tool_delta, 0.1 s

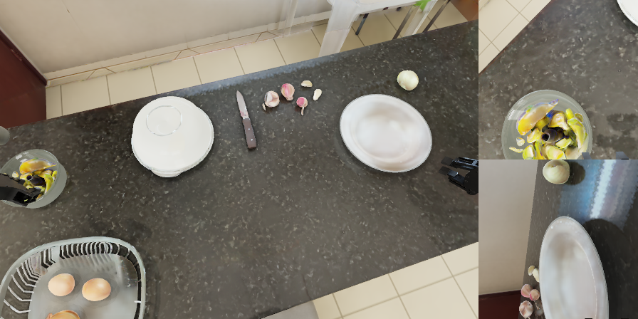R 465 585 251, -60 45 66, 31 89 -33, 28. L -400 507 175, -13 94 31, 87 26 -42, 28. Camera 645, 0 91 42, 100 0 0

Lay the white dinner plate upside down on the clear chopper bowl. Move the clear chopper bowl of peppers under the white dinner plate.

R497505516504503501499 L490498517500496517499
